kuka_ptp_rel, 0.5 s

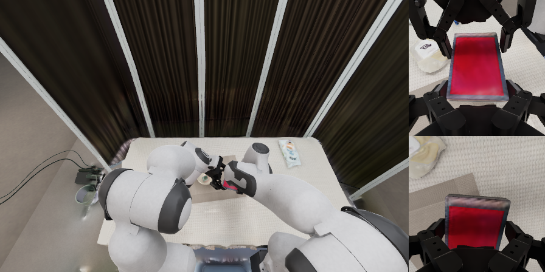R joints -21 -20 45 -158 36 140 53, 348 -89 154, -2 14 -99, -97 23 6, 85. L joints -5 3 -14 -144 -62 128 92, 368 -25 152, -22 -67 -71, -95 32 0, 80. Camera -63 73 1067, 64 2 -77, -1 -100 -3

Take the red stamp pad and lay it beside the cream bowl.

R: PTP_REL {A1 0.51, A2 -5.52, A3 -2.95, A4 0.18, A5 0.14, A6 -6.05, A7 -1.36}
R: GRIP(85.0)
L: PTP_REL {A1 0.36, A2 0.02, A3 -0.36, A4 0.00, A5 0.01, A6 -0.02, A7 -0.01}
L: GRIP(39.8)
